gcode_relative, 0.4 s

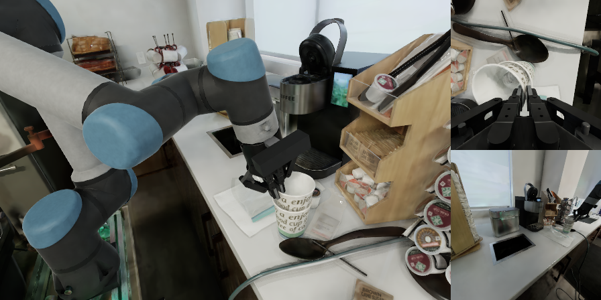R 449 -191 159, 26 2 -97, -97 0 -26, 7. Camera 221 -523 490, 31 81 -49, 91 -41 -11

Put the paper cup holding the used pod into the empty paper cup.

G91 G1 X0.3 Y0.6 Z-2.8 A0.0 B0.0 C0.0 S6.2
